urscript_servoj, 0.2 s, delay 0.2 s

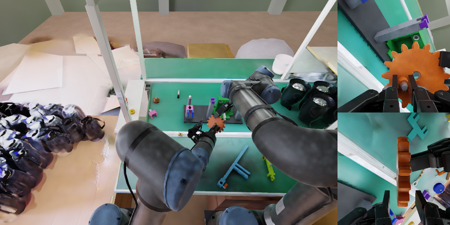R joints -92 -101 -101 -80 123 131, 498 -241 207, -15 55 -82, -64 58 50, 36. L joints -128 -117 -129 39 101 -78, 442 -220 164, 81 -39 -44, 24 -47 85, 16. Camera -85 -1 914, 65 2 -76, 3 -100 -1
servoj([-1.6100, -1.7584, -1.7585, -1.3975, 2.1473, 2.2781]) # right
rq_move(150) # right
servoj([-2.2400, -2.0371, -2.2578, 0.6775, 1.7697, -1.3580]) # left
rq_move(208) # left

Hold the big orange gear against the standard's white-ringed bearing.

servoj([-1.6036, -1.7590, -1.7718, -1.3819, 2.1484, 2.2843]) # right
rq_move(254) # left
